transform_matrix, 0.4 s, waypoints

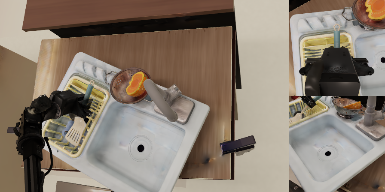R 305 118 114, 40 -25 -88, -54 -84 -1, 11. Camera 138 -258 779, 24 31 -92, 4 -95 -31
matrix: 0.740 -0.540 0.401 0.305 -0.479 -0.842 -0.248 0.118 0.472 -0.009 -0.882 0.114; gripper: 0.011

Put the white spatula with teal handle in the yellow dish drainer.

matrix: 0.750 -0.534 0.391 0.304 -0.471 -0.845 -0.253 0.119 0.465 0.006 -0.885 0.101; gripper: 0.026
